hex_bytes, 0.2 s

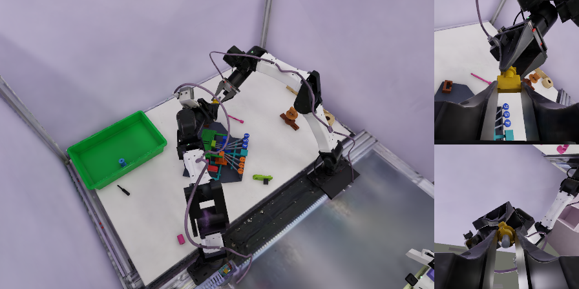R -5 771 713, -66 44 -60, 75 42 -51, 23. L -24 760 681, 33 1 94, 80 -53 -27, 31. Camera 1055, 0 83 55, 100 0 0

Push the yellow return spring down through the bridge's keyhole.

8137FB7C08008008008FA7F27F88007F3815808FFF
